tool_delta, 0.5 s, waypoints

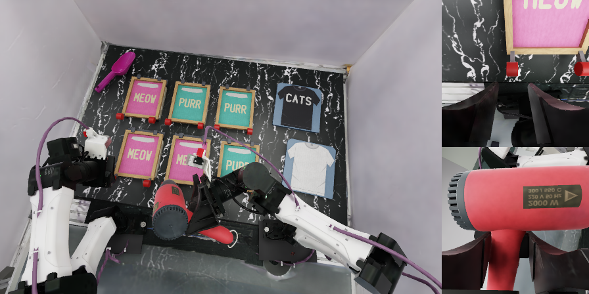R -72 550 -11, -90 -4 -43, -24 88 42, 54. L -381 748 127, 3 95 31, 99 1 -12, 47. Camera 856, 1 95 30, 100 -1 0

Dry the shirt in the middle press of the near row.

R481493482499498507481 L508563455499503500501
